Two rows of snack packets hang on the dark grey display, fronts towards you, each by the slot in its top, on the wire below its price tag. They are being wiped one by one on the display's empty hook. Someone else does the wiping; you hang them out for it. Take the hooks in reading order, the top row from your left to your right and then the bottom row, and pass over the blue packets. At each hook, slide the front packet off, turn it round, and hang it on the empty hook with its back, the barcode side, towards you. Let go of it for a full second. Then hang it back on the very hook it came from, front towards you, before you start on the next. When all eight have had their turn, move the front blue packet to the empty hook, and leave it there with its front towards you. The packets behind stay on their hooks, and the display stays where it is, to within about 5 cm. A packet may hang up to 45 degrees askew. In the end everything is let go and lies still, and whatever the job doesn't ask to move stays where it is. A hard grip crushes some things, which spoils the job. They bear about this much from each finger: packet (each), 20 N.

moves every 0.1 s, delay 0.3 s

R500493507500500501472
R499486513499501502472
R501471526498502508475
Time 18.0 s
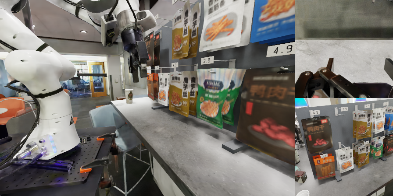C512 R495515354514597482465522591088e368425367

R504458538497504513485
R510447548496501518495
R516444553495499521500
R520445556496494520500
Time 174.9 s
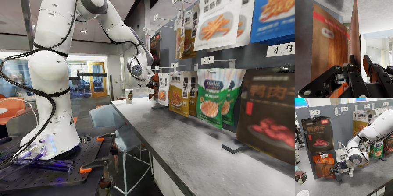C512 R505535513522541589403500524021e434428401

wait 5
R500499501500500500494
R500499501500500500494
hold
hold
hold
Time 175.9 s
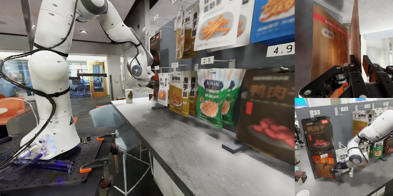C512 R505536513522541589403500524017e434428401

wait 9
R500501500500500500492
R500501500500500500492
R500501500500500500494
hold
hold
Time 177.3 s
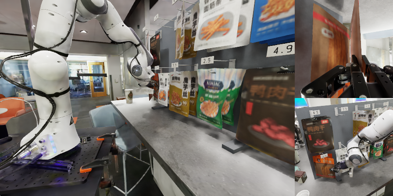C512 R505535514522541589403499524008e434428401

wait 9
R498499498
R495497497
R491496495
R487495493
R481494490
R476493488
R469493485
R466492482
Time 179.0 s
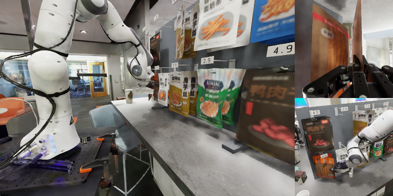C512 R505535514522540589403499524007e434428401

R463492480
R461492478
R459491477499498497500
R456491477499497497500
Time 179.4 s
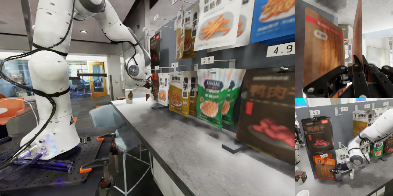C512 R500535512522541589403497525008e431426399

R457480482494493498500
R461466487491490499500
R468452493489489500500
R473444496488490500500
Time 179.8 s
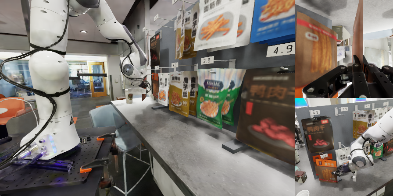C512 R491535508521542588403498524008e426423396

R476445497488492500500
R478450498489494500500
R479455498489495501500
R480460498489496501500
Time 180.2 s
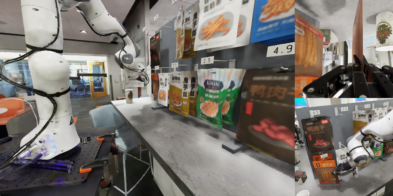C512 R483526508510553584401499513008e418420390

R480463497488497501500
R479464497488497500500
R478463496488498500500
R477462496488499501500
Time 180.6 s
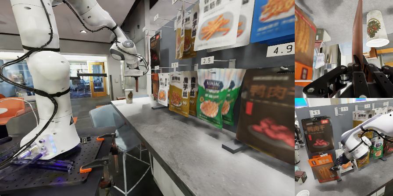C512 R478513509504564576400500506008e411418384

R475459496486500502500
R475456496484501502500
R474452496482503502500e480499484
R473449496480505502500e484500489
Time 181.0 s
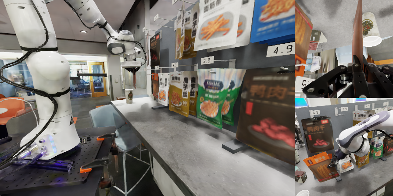C512 R473504511503572569400501504008e406417381

R472446496479509503500
R470444497478513503500
R472445496478517503500
R475448496479520504500
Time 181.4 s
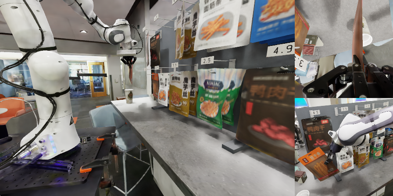C512 R465490513503583555400500506007e402417378

R480453496481523504500
R484459498483524505500
R489465499486526505500
R491469499488527506500
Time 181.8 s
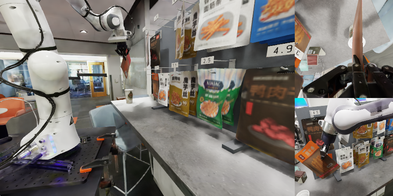C512 R453471513508593535403500524007e401417380

R493472497490528505500
R493474496492528505500
R494476494493528504500
R494478492494528504500
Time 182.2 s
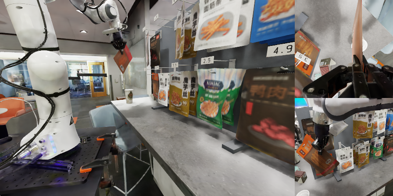C512 R449462513511597523411500545007e404418384

R496481490496528502500
R497483489497528501500
R498486487498529500500
R499487485498529499500
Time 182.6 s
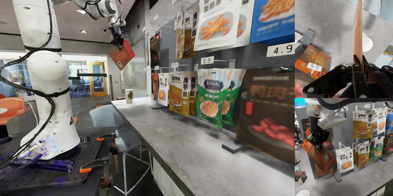C512 R447455512512598515429498570007e408419389

R501489483498528497500
R503491482499528496500
R505493480499528494500
R507494478499528493500
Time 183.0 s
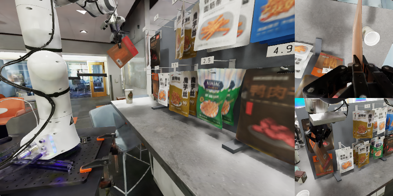C512 R448451510516598512452497587007e409419390

R510494474499528491500
R512494471499527489500
R515496468498527487500
R516498466497526486500
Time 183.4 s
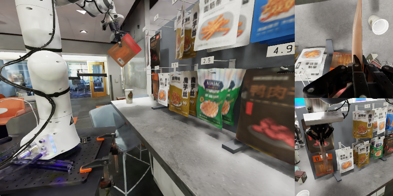C512 R450450508523597509474497596007e409419390

R519501464496526484500
R522502463496525483500
R526503461495524481500
R529503459494523481500
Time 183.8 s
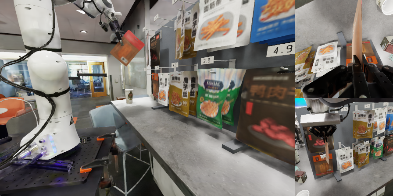C512 R455448503534594503499497600007e408419390

R533503457492522479500
R535503456491521478500
R538503456491518478500
R539503458490516478500
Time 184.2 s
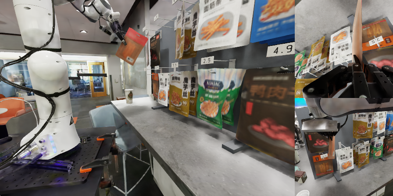C512 R464449496549587491521498598007e407419389

R531502464491512483500
R531502464491511483500
R533501464490509482500
R532501466490508483500
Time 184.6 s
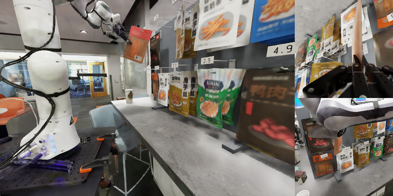C512 R477450487564573475538499593007e407419389

R535501465490507483500
R538500466490506482500
R539499467490504483500
R537499474491503485500
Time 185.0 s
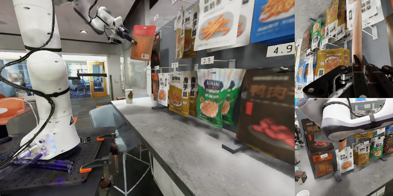C512 R487451480572560466544499590007e407419389

R533499480493501488500
R528498485495501491500
R521497488496500493500
R517496491497501495500
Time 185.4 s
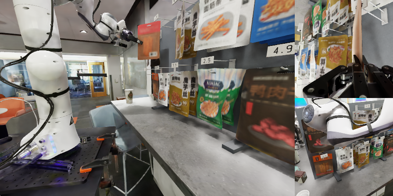C512 R497452475578548460546500589007e408419389

R514496493497501496500
R513496495498501497500
R513496496
R513495497
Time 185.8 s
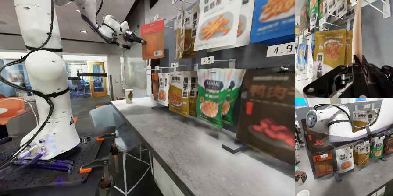C512 R503452474580543459546500589007e410419390

R513494498
R512494498
R510494497
R507495496
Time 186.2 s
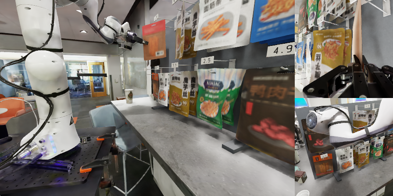C512 R506453475581542459546499589007e411419391

R505494495
R504494495
R504494494
R504494494
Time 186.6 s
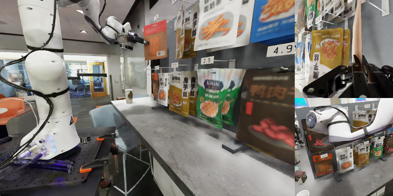C512 R507453475581543459546499589007e412420391

R503495494
R502496495
R500497496
R499498497
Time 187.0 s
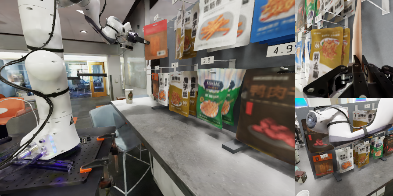C512 R508452475581542459546499589007e413420391

R498498497
R498498498
R498498498
R498498498
R498499499
hold
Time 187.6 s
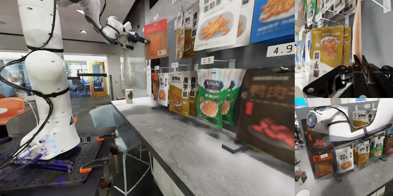C512 R509452474581541458547499588008e413420391

hold
hold
hold
hold
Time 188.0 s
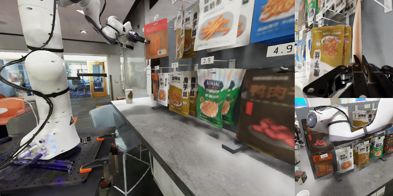C512 R509451474581541458547500588008e413420391

R502502501
R505503503
R509504504
R512504506
R515504507
R518504509
R516504508
R516505508
R515505508
R514505508
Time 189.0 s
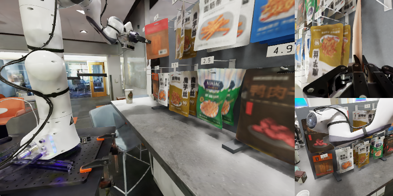C512 R511451475581540457547500588008e414420392

R514506509
R515508509
R513507508
R511506507
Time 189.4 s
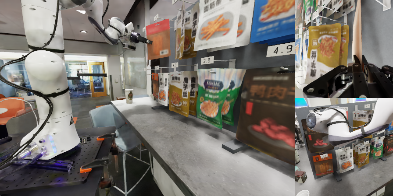C512 R513452475581540457547500588008e416420393

R509505506
R508504506
R507504505
R505504504
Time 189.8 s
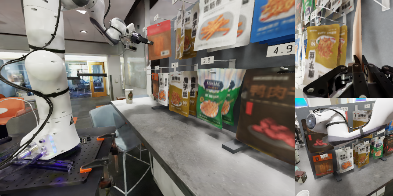C512 R515453476581540457547500588008e417421394

R503503503
R501503502
R500502501
R499502500
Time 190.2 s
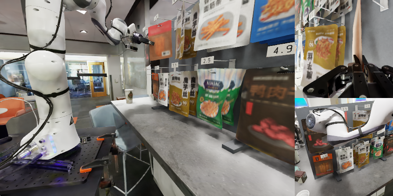C512 R517453477581541457547500588008e419422395

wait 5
R499501499
R499501499
R499501499
R499501499
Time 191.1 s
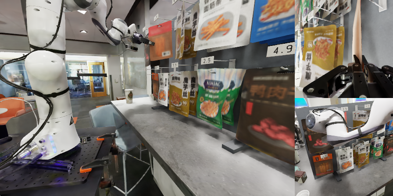C512 R517454478581541458547500589008e419422395

R499501499
R499501499
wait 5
R499501499500500500540
R499501499500500500540
R499500499500500500540
R499497500500500499540
R499495500500500499532
R499495500500500499523
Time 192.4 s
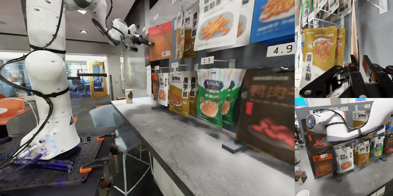C512 R517455478581541457547501589028e419422395

R500495500500500499514
R501497499500500500505
R501498500
hold
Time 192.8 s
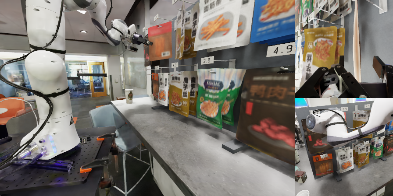C512 R516455478581541458546500589058e419422395

hold
hold
hold
hold
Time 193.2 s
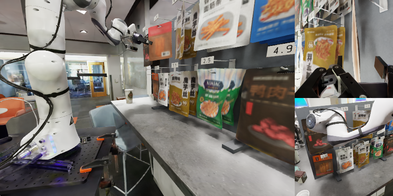C512 R516454477581541458547500589060e419421395

hold
hold
hold
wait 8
R500501502500498500474
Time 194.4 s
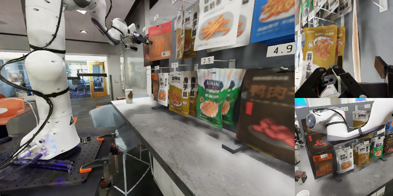C512 R516454477581541458546500589060e419421395

R500501504500495500474
R499501507500492500477
R499501507500489499487
R498500501500492499500
R497499498499491499500
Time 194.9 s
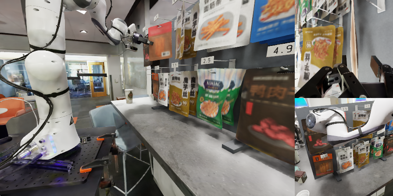C512 R517454479582541460544500590042e418421395

R496499497499490499500
R496500495499492499500
R495500494499491499500
R495500495500490499500
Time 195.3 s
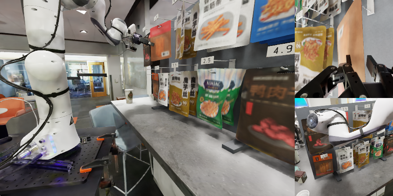C512 R517454484585542469534500594034e417421393

R496501494500492499500
R496501490499496499500
R496502488
R496502490
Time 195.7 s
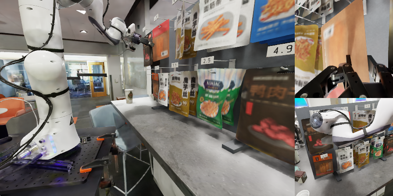C512 R517454486588542476526500597034e414420391

R497502491
R497502491
R497501491
R497500493
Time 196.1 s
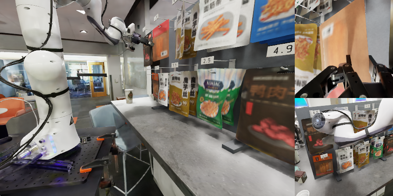C512 R517454486588541478524500597034e412419389

R498500496
hold
hold
R501501502
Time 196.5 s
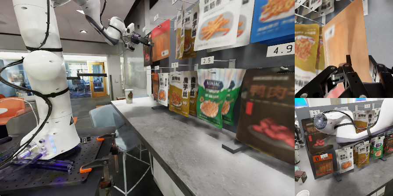C512 R516454483589541478524500597034e410419388

R501501502
R501500502
R501500503
R501500503
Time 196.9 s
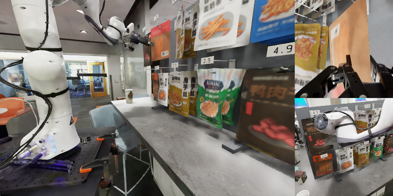C512 R516454483589541478524501597034e410418387

R501500503
R501500503
R501500503
R501500503
R501500502
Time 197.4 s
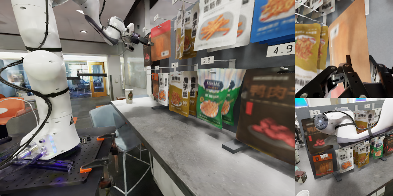C512 R516454483589541478524501597034e410418387

R501500502
hold
hold
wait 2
R500500499500500500534
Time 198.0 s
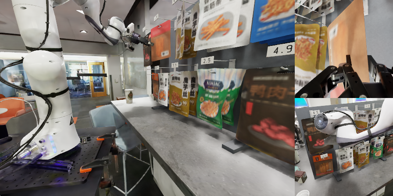C512 R516454484589541478524500597034e410419388

R499500499500500500534
R499500499500500500531
R499500499500500500522
R499500499500500500513
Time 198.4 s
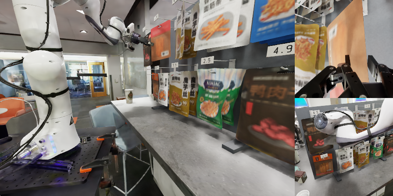C512 R516454484589541479524500597041e410419388

hold
hold
hold
hold
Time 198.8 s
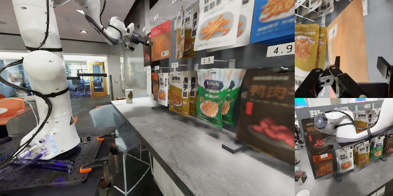C512 R516454484589541479523500597068e410419388

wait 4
R500499497500502499500
R500499495500504499500
R500499492500508499500
R501499491500511499500
R502500492501513500500
R503501495501514500500
R504502498502512500500
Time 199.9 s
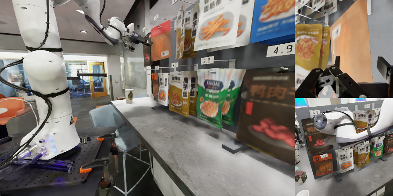C512 R516454481588541475527501596068e411419388

R504502500502512500500
R504502500502512499500
R503501502501509499500
R503500505501505499500
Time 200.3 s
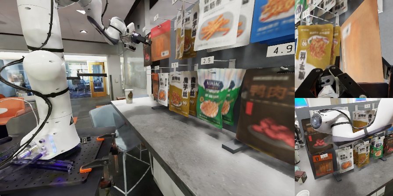C512 R516454477584541464539501592068e414420391

R502499506501503498500
R502498506501502498500
R501498505500502497500
R501498505
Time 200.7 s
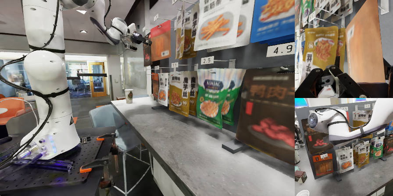C512 R516454476581542459545501589068e417421393

R501499505
R502500504
R502500502
R502499500
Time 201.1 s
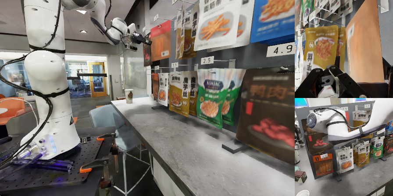C512 R516454477581541458546501589068e418421395

hold
hold
hold
hold
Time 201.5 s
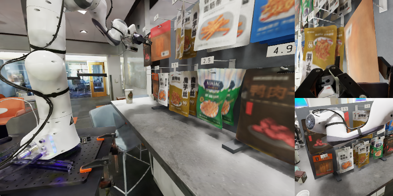C512 R517454478581541457547500588068e419422396

hold
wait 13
R500501499500499501460
R500501500500499501460
R500501500500499501460
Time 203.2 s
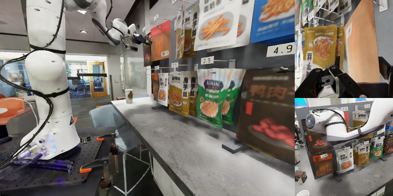C512 R517454478581540457547500588068e419422396

R500501501501499501468
R500502501501500501477
R501502501501500501487
R501502501
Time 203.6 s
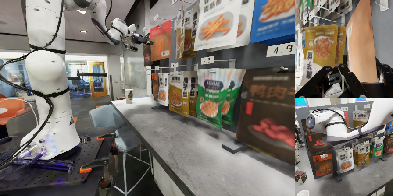C512 R516453477581540457547501588035e419422395

R501501501
R500501501
hold
hold
